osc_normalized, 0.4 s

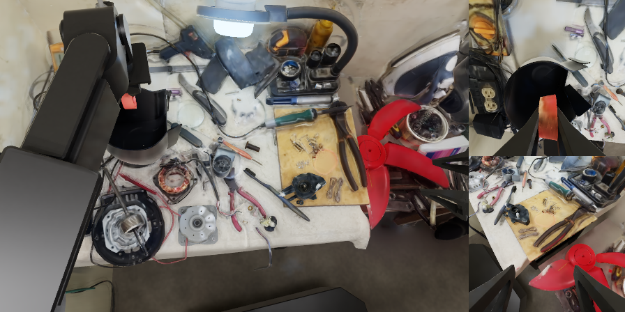R 489 -260 159, 53 56 -64, 73 -69 0, 65. L 740 257 204, 14 0 -99, -2 -100 0, 17. Base. Camera 396 176 716, 34 -14 -93, -22 -97 7

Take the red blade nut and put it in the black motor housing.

[0.000, 0.000, 0.000, 0.000, 0.000, 0.000, -0.31, 0.008, -0.053, -0.372, 0.005, 0.006, -0.023, 0.96, 0.000, 0.000, 0.000]
